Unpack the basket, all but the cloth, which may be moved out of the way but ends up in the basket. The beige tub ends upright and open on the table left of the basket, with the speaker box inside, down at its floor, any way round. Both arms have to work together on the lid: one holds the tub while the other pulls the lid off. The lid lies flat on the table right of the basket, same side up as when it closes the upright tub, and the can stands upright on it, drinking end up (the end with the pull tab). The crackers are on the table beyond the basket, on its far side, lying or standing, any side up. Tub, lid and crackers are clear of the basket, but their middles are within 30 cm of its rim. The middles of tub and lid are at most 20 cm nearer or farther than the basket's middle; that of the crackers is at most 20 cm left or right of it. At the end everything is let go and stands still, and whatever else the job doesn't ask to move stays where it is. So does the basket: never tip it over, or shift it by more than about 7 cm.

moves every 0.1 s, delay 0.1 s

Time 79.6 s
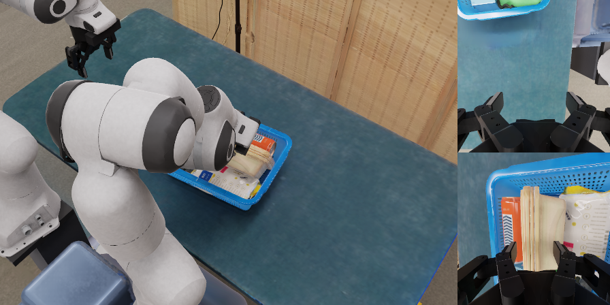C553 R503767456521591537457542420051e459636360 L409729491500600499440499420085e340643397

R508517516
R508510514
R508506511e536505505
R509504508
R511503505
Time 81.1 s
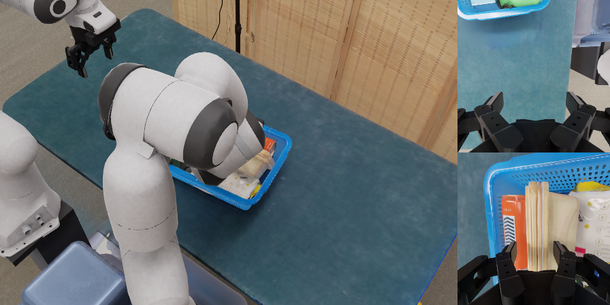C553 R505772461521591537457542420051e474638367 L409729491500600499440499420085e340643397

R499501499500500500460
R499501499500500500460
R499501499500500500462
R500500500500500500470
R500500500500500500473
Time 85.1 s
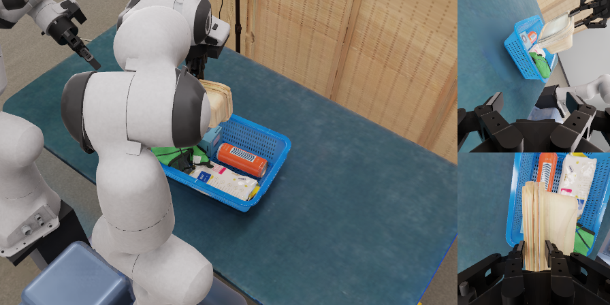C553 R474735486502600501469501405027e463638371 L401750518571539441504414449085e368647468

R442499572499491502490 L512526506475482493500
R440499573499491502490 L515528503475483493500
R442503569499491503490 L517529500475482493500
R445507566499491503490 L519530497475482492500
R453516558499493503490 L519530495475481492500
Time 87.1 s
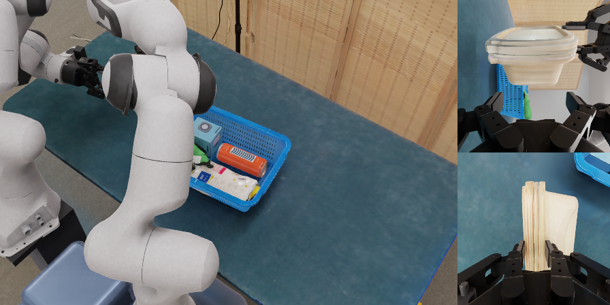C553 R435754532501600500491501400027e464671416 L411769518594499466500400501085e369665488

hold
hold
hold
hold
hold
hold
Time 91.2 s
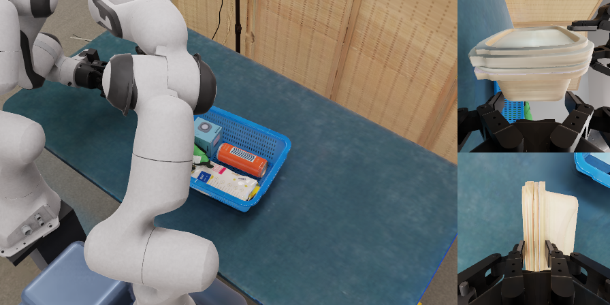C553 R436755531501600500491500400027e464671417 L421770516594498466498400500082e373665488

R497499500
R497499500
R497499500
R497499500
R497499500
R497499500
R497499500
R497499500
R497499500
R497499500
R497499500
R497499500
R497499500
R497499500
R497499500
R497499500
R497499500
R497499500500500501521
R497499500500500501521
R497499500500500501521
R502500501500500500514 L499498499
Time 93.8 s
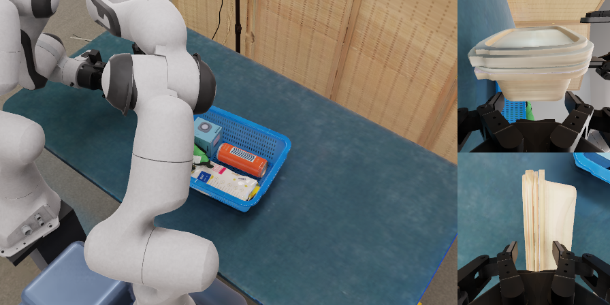C553 R434754531499600500490500400049e464671416 L422771516594499466499400499081e374665487

R501503500 L497496499
R499502501 L499496498
R498502501 L501497497
R499501501 L501499497
R499501501 L501500498
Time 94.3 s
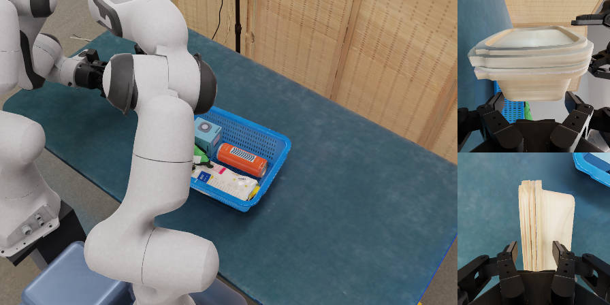C553 R435755531500600499491499400049e464671416 L421770517594498467498400500081e373665488

L500509498
L500517498
L500524501507501501490
L500530505515501500490
L500534510525502501490
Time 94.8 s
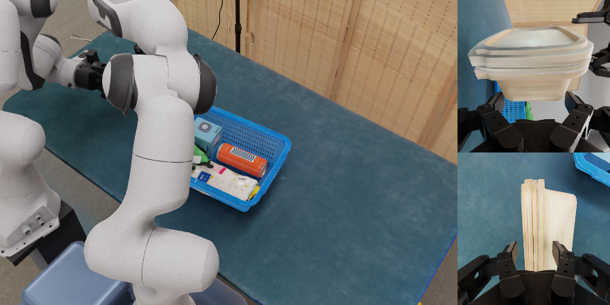C553 R435755531500600499492499400049e464671416 L421771516594498467497400497081e373665488

R500500502 L500535515533503501490
R497502498502501500500 L501535518537503501490
R494504494504501501500 L501534519540504501490
R491506489505501502500 L501534518540504501490
R491506483505501502500 L501534518541503501490
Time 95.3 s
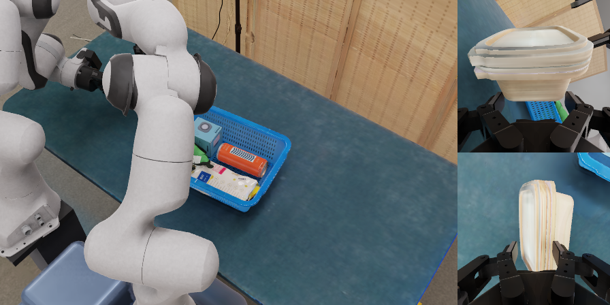C553 R433756532499600502492502400049e464671416 L420780520594511468496410457081e373666489

R492504478504502503500 L501533519541503501490
R493502475504503503500 L502532520541502501490
R492506473504503504495 L503531522541501500490
R491511472504503504495 L503530522541501500490
R489518470504503504490 L503530520541500500490
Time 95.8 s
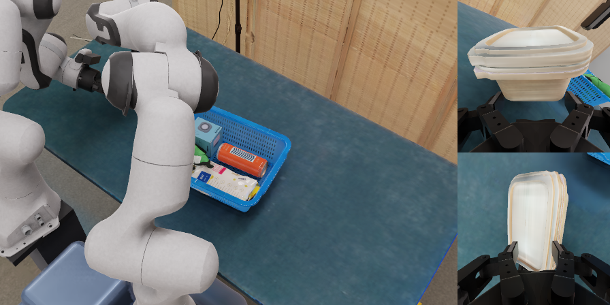C553 R430760529496600508493508401045e465666413 L419789525593525473492442419081e374666488

R488524469504503504494 L502530519541500501490
R488527469503503504489 L502531517540500501490
R488528470503503504493 L502531517540500501490
R494517476502504503493 L502525513528500501490
R499506483502504501500 L502520509517499501490
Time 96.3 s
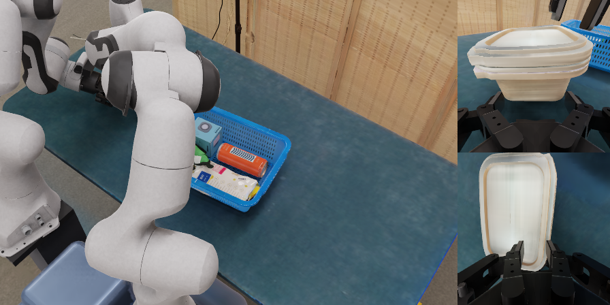C553 R424772522492599513493513401031e466664411 L419796531593534487490489401081e375667488

R503497489501503500500 L501515506508499501490
R505492492501503500500 L501513506504498502490
R505491494501503499500 L501512505502498502490
R504492494501503500500 L501512505502497502490
R503494494 L502510504
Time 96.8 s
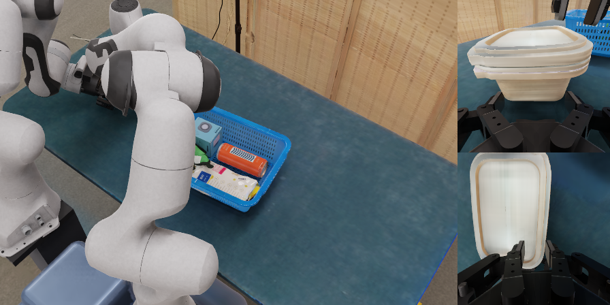C553 R424773520491599514492514401030e466663410 L419798532593535490490499401081e375667489

R501497495 L502508502
R500499496 L501504501
R498501498
R498501500
R499501502
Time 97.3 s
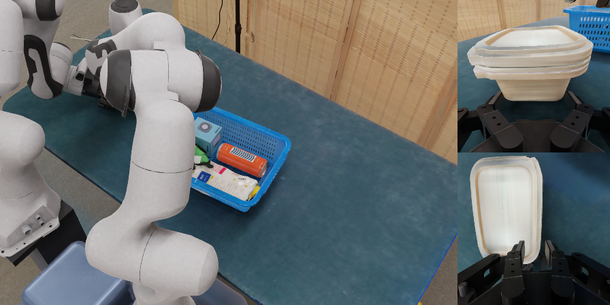C553 R425772518491599515490514402030e467661408 L419800532593536492491500400081e376668490

R499501502
R499501503
R499501502
R499501502
R499501502
R499501502
R499501502
R499501502
R499501502
R499505503
R498509503500501500500
R497512504
R497514505500502500500
R497515505
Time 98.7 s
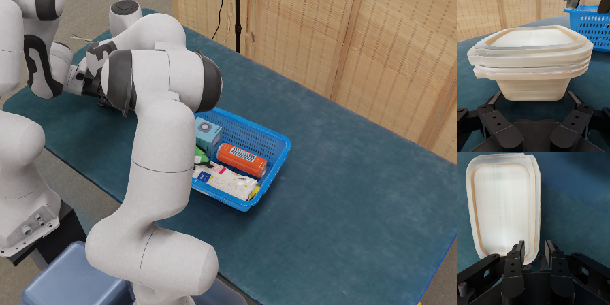C553 R424774518491598515489514402030e467661409 L419800533593536492491500400081e376668490

R497515506500503499500
R498514506
R499512507
R499511507
R500511507
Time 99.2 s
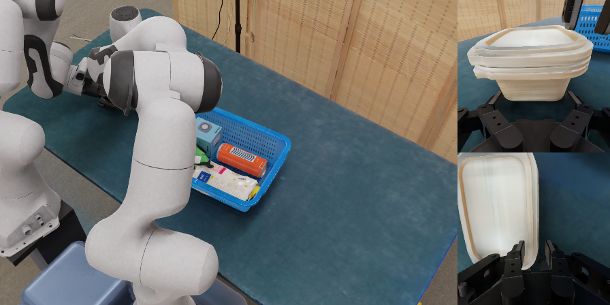C553 R423779518490598514487513402030e467664411 L419800533593536492492500400081e376668490

R501508507
R501505506
R502503506
R502501505
R502501505
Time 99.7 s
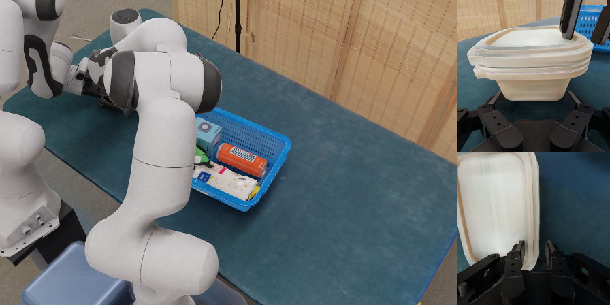C553 R423781518490598514487513402030e467665412 L419800533593536492492500400081e376668490

R501501504
R501501503
R500501502
hold
hold
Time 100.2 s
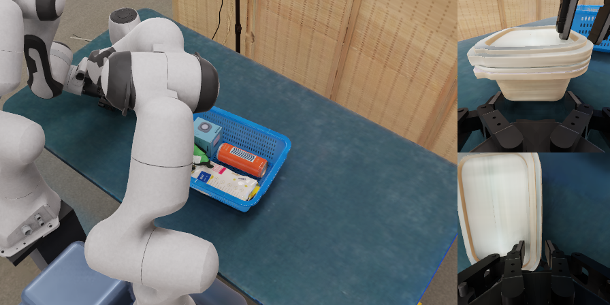C553 R423781519492599515487514402030e465666412 L419800533593536492492500400081e376668490

R501500500500500500470
R501500500500500500470
R500500500500500500474
R500500499500500500482
R501500499500500501484
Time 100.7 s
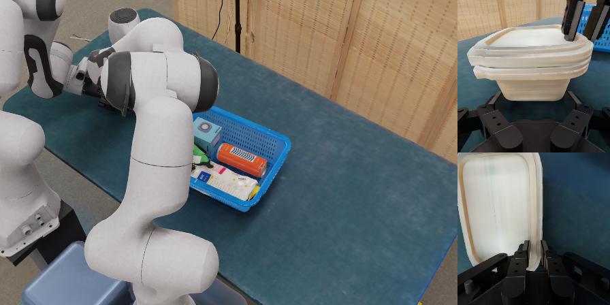C553 R423781520492599515487514402016e465666412 L419800533593536492492500400081e376668490

R501500499500500501484
R501500499500500501485
hold
hold
hold
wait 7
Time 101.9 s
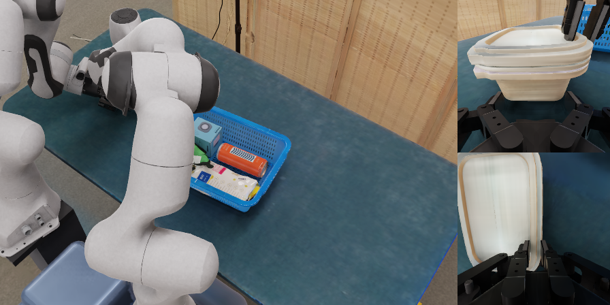C553 R423781520492598515487514402016e466666412 L419800533593536492492500400081e376668490

hold
R500496499
R500492499
R501489499
R501485499
R502474499
R503464499
R504454499
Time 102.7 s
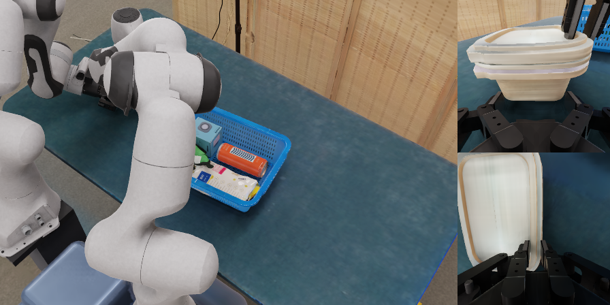C553 R423780520490598515487514402016e466665412 L419800533593536492491500400081e376668490

R504446499 L499502499
R504453500501500497490 L497504500
R503465497500499496490 L498503501
R500480493498498497490 L499500504
R497492491497498498490 L501498505
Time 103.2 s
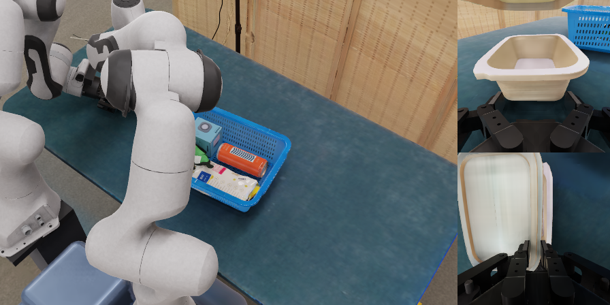C553 R426768522490598518485517403015e467660408 L419801531593536491491499400081e376669490

R496496491497498498490 L501497505
R496496492497498498490 L501497505
R496495493498498498490 L501497505
R497495496 L501497505
R499495498 L502498504
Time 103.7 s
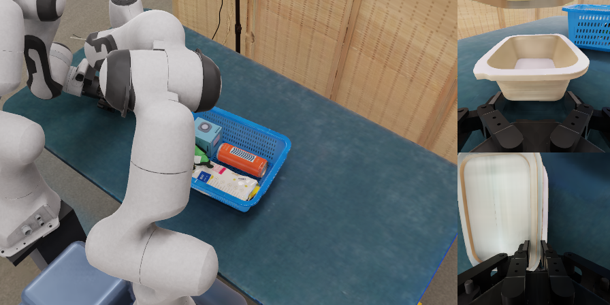C553 R425767520491598516486514402015e467660407 L419801532593536491491500400081e376669490

R500496500 L502498502
R501498500 L502498501
L502499500
R502502501 L502499500
R502502501
